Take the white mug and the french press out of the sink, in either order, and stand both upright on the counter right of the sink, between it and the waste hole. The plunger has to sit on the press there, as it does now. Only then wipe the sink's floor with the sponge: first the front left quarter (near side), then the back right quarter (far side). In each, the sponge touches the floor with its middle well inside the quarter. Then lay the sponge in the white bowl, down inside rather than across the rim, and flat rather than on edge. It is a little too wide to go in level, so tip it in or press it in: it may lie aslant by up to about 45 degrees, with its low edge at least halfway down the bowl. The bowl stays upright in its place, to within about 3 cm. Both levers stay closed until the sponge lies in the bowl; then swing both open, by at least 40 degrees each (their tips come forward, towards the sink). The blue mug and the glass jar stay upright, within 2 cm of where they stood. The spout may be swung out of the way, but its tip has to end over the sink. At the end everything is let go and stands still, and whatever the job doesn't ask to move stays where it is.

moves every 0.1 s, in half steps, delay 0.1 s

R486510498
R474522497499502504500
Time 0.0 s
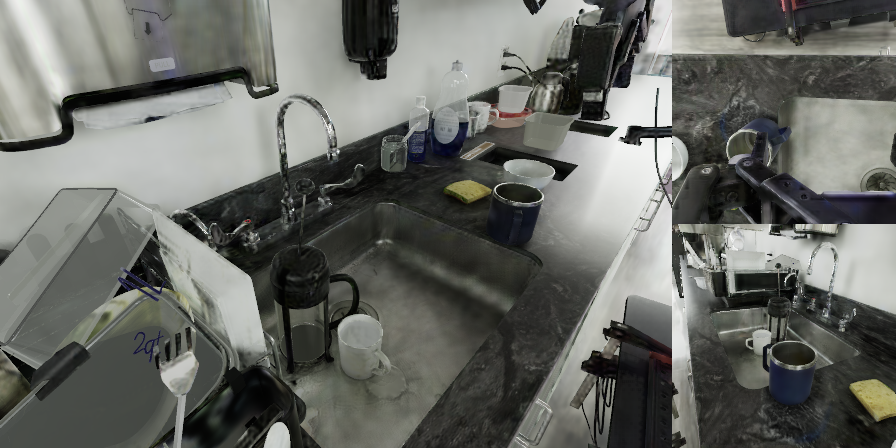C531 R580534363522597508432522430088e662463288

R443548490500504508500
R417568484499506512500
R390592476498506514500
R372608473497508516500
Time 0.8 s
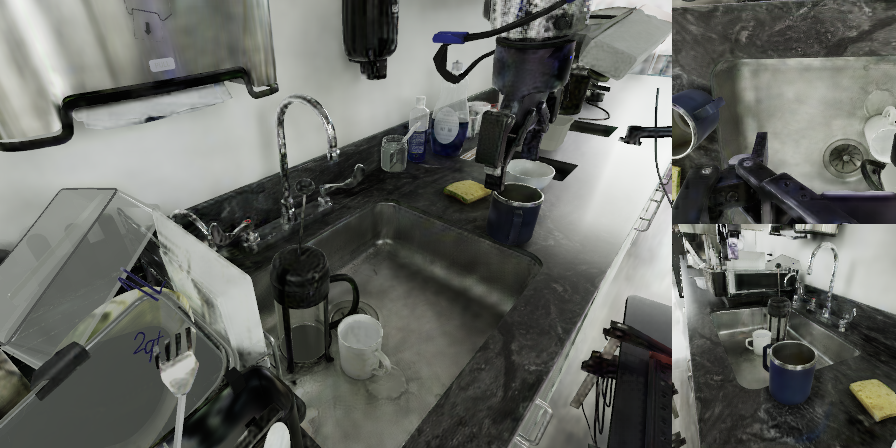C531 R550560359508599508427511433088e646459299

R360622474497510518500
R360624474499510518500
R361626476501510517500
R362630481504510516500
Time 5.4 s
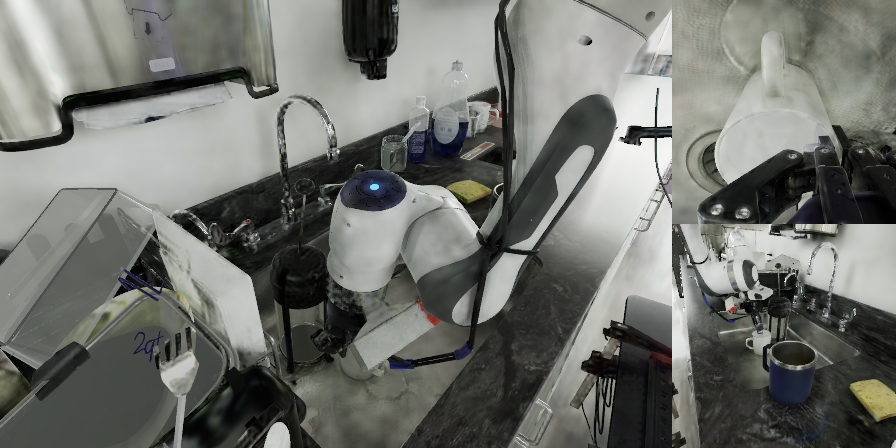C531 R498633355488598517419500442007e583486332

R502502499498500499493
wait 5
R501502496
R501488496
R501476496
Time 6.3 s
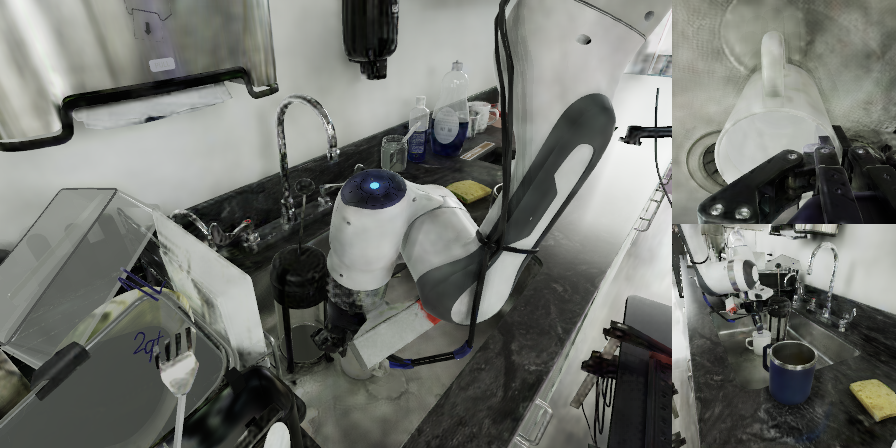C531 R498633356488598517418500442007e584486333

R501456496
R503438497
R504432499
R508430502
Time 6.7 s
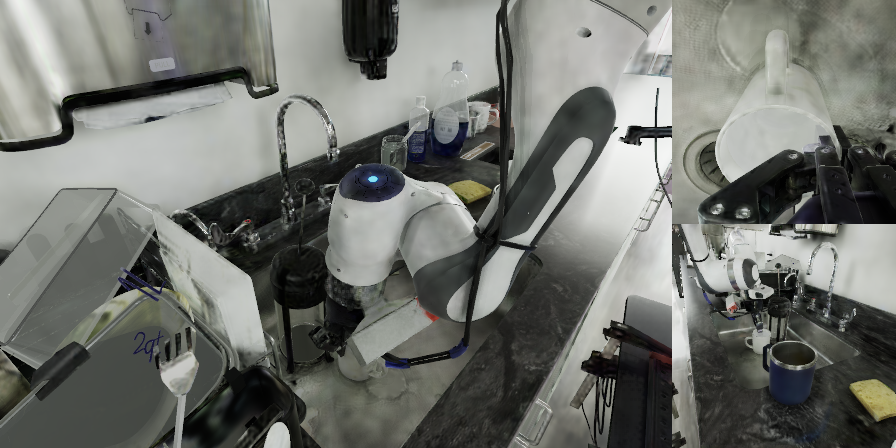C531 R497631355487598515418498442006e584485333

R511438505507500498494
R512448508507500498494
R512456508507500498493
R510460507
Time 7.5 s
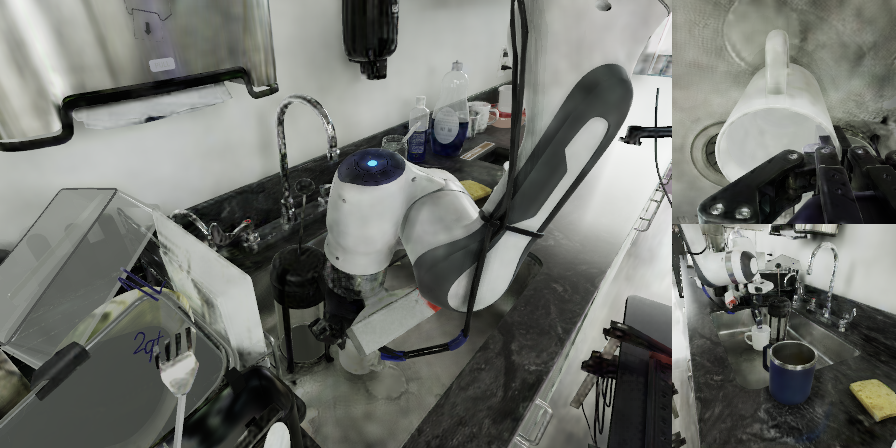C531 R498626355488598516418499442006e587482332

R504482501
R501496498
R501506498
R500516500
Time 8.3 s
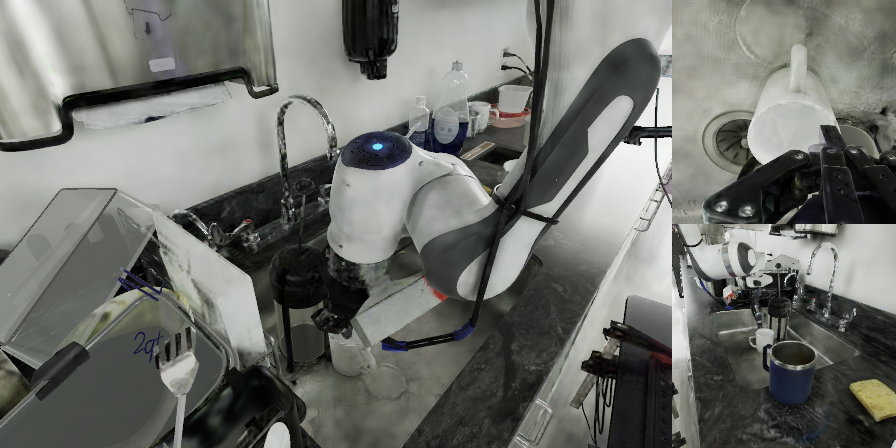C531 R499621355489598518418501442000e590479330

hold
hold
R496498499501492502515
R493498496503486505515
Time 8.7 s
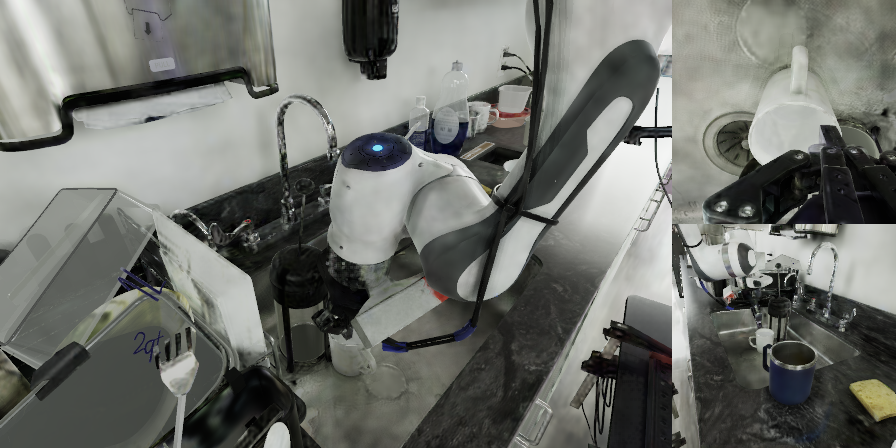C531 R499622355489598518418501442001e590479330

R490498493507478506532
R486498492507474510522
R488498490505474510530
R490498493504476509523
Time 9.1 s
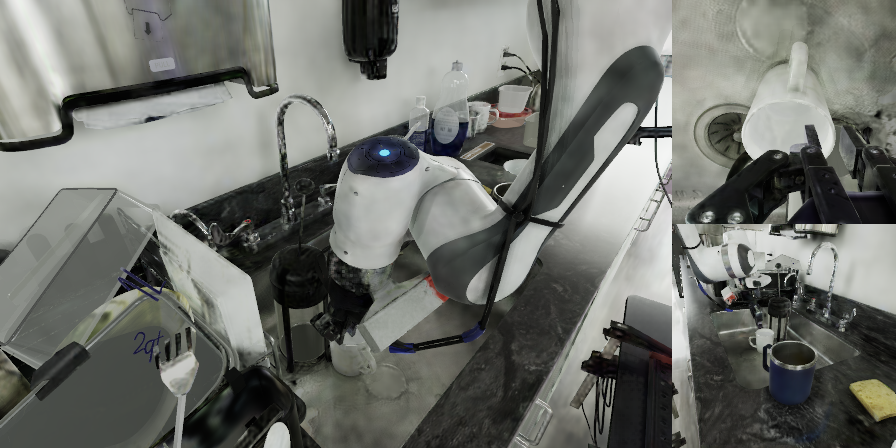C531 R498622354485597519424501435027e589479330

R490512499502484507513
R488526505503490505500
R484542506501492504500
R479556507499496504500
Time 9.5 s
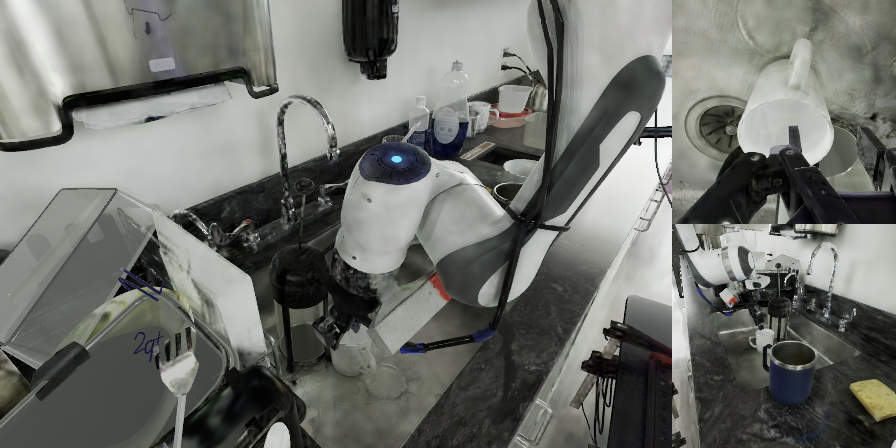C531 R498623354482596520429501430046e589480330

R473558507
R468556509
R469538506
R472524504500500506500
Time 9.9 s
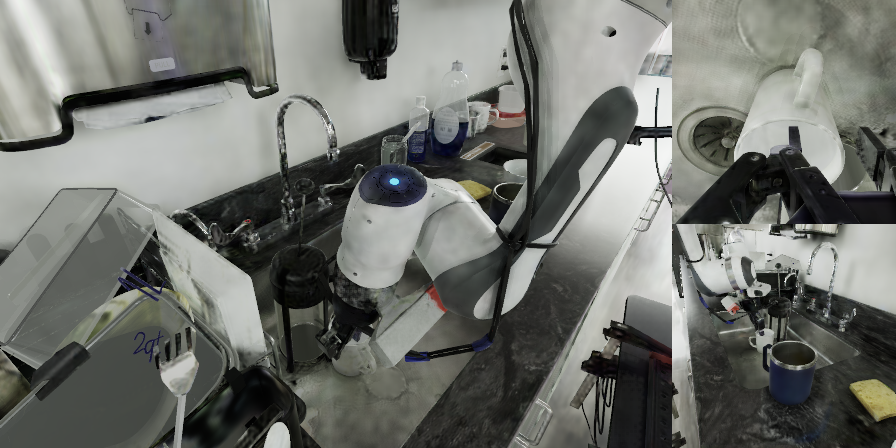C531 R498630355483597519430502429046e585484331

R475512501500500506500
R477506500500500506500
R479504500500502506460
R479504500500502506460
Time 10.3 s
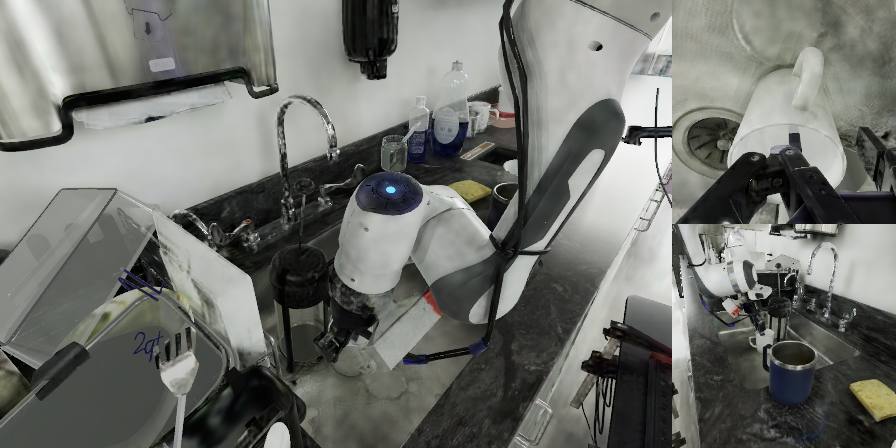C531 R497632356482596519430502428045e583485331

R484506499499502504460
R490506499499500502467
R494504500499500502478
R498502499499500502488
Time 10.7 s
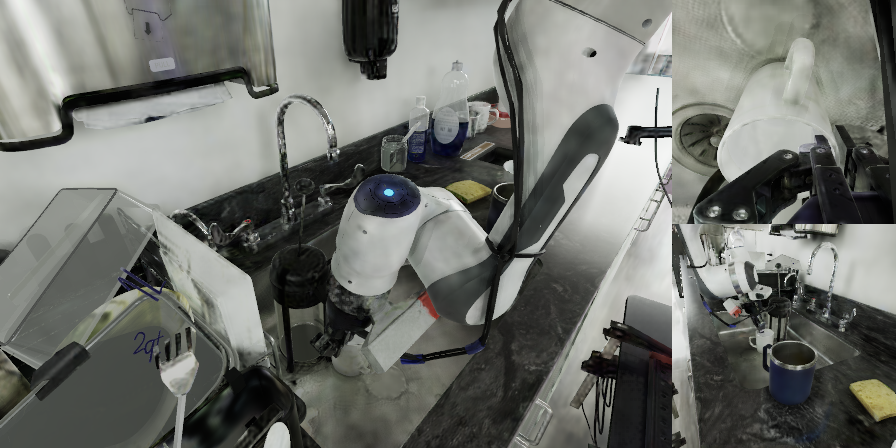C531 R495632356480596520430500429010e582486331

R501502498500500500493
R501502498498500499493
R501502498498500499493
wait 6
R503488497
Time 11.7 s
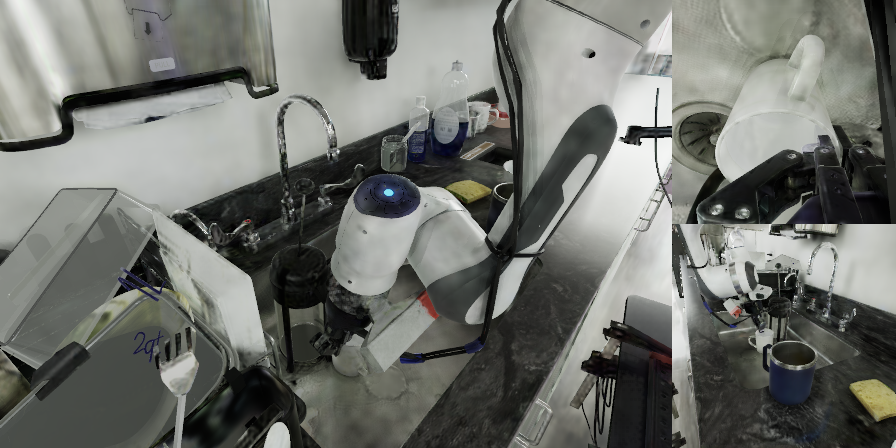C531 R495632356480596520430500429008e582487331

R504476495
R508458494
R510438493
R514434496
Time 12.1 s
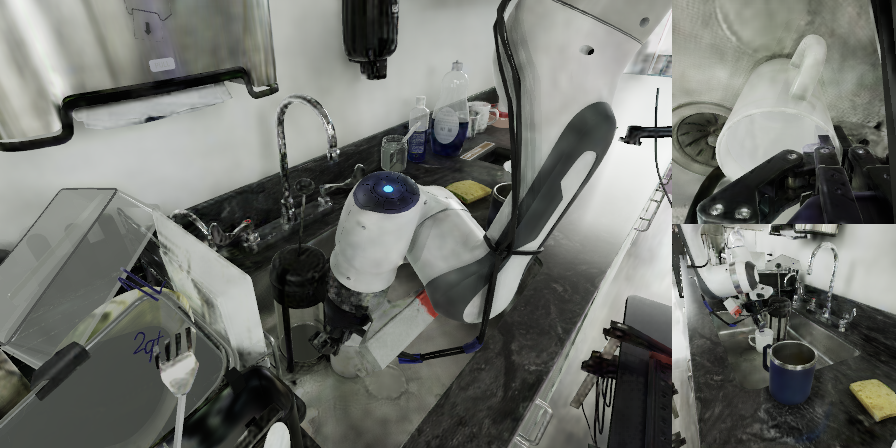C531 R494631355480596518429498429007e583486332

R521430500
R523436507507498498493
R526444510507498496493
R526452510507498496493
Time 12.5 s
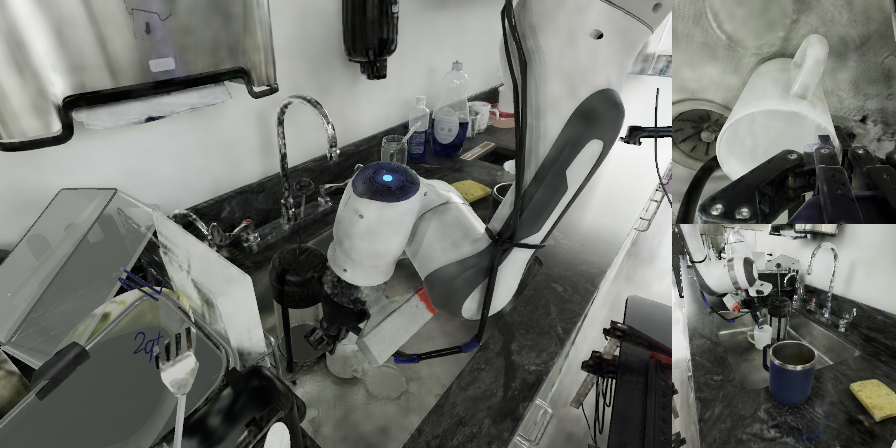C531 R493628354478596517429496429007e584485332

R526456512507498496493
R524458511507498496493
R522456511507498496493
R518456511507498498493
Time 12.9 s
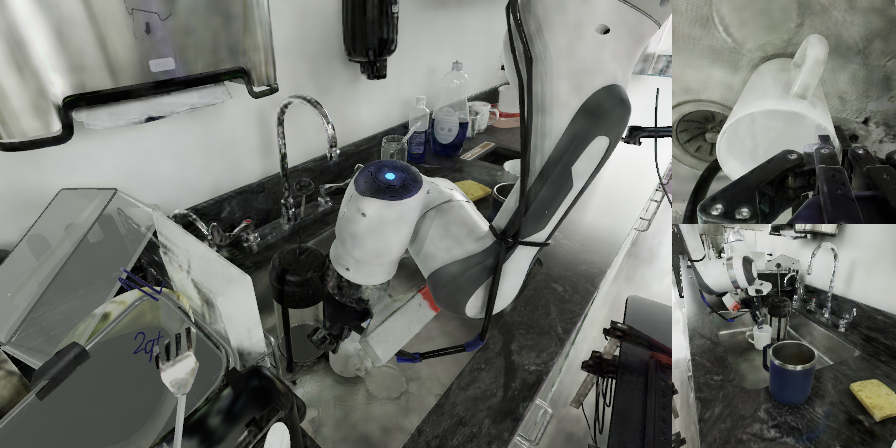C531 R495628354480596517429498429007e586483332

R508460509
R500468506
R496482505
R495494503
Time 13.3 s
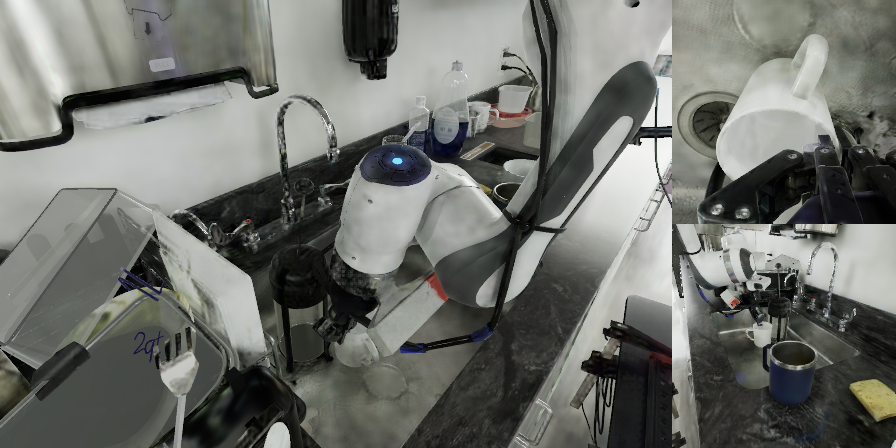C531 R497623355480596519430500429007e589480331

R496504501
R496508501
R494508500
R494506500
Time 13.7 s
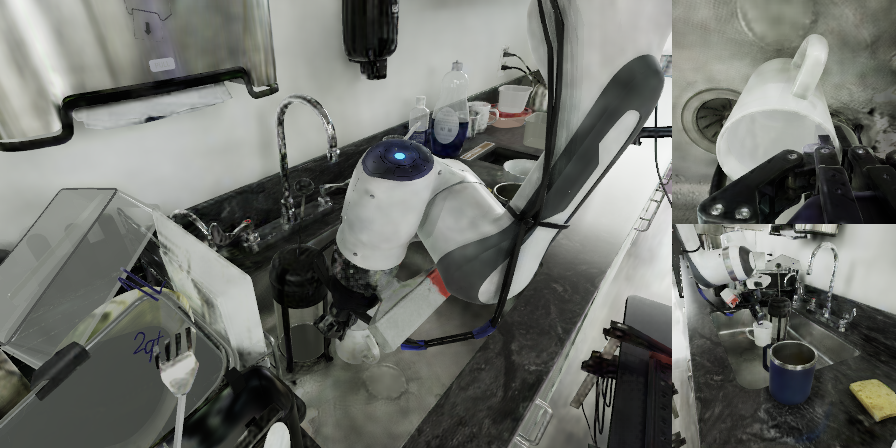C531 R497622355480596520430500429007e589479330

R492506498
R492506498
R492506500
R494506500
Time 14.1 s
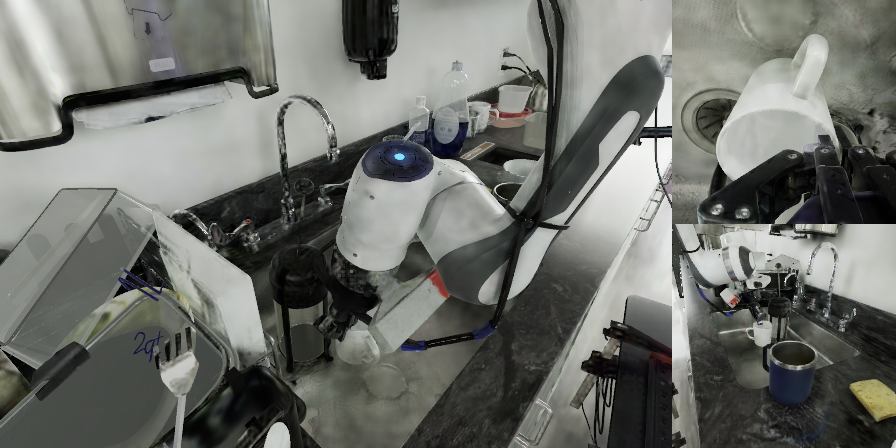C531 R497622355480596520430500429007e589479330

R493504502
R491502502
R491500502
R493500502
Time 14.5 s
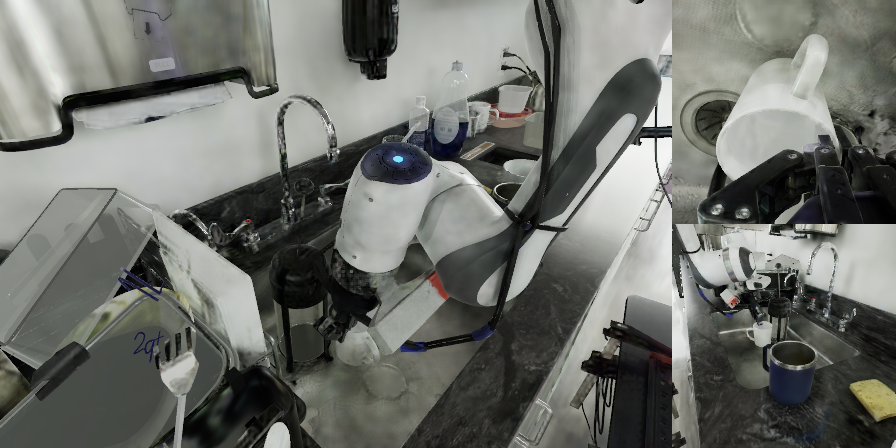C531 R497622355481596520430501429007e589480330

hold
hold
hold
hold
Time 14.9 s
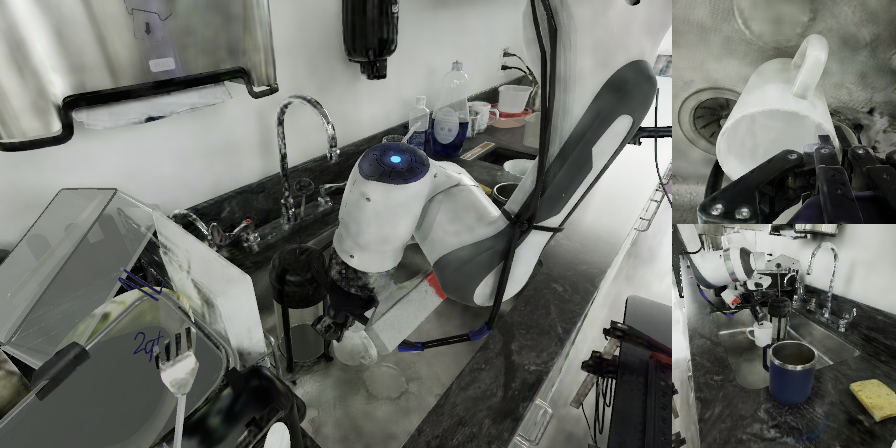C531 R496622355480596520430500429007e589480330

R512484503500502500493
R523470507500504500493
R549438516500510500493
R576406524500514500493
R606378531501518498493
R596400522501514496493
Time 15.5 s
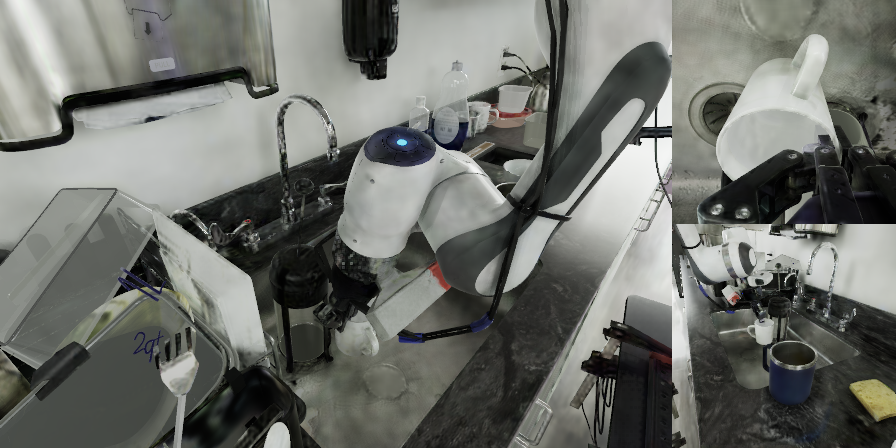C531 R498617358479596520427498432007e593477329

R608394517502514494493
R614390514502516494493
R626380518502518492493
R604404514502514492493
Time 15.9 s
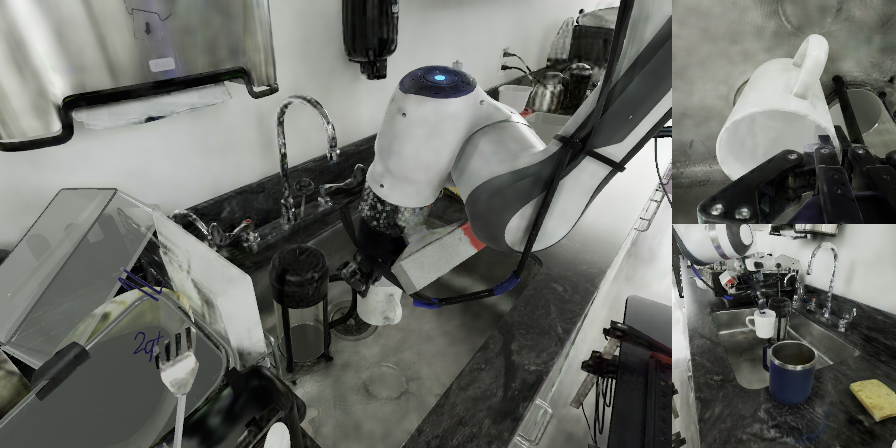C531 R508603363481596521421498438007e606467325

R611402518504514495493
R617400521504516495493
R630396534502520494493
R639390545504522495493
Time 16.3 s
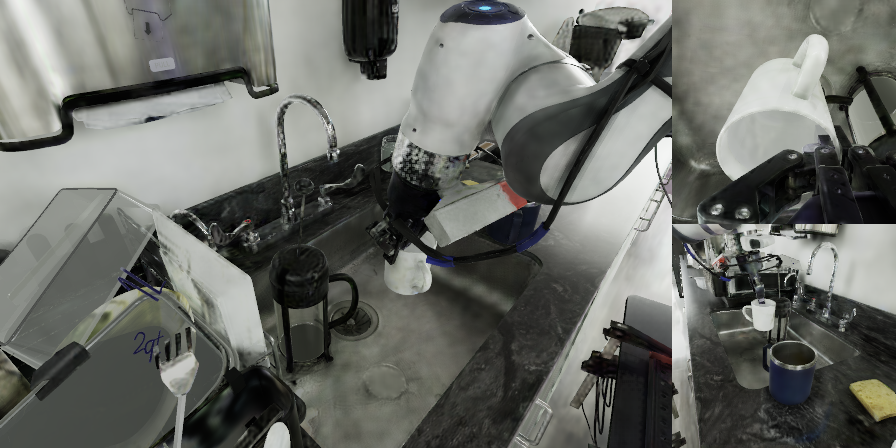C531 R520589367484596522417499445007e620461318

R611416534504516495493
R614422539504518495493
R619426543501522496493
R619434549501522496493
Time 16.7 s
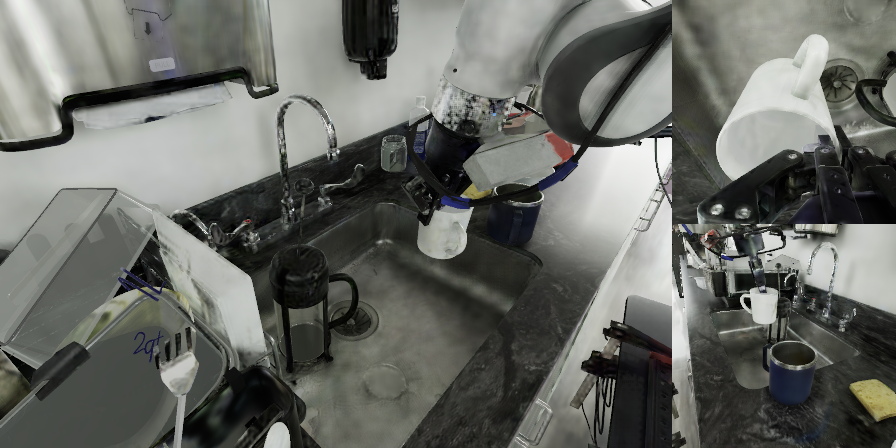C531 R534577374487596524412500453007e634458310

R616438552503520497493
R608444550503520497493
R582460532501514496493
R580466532501514496493
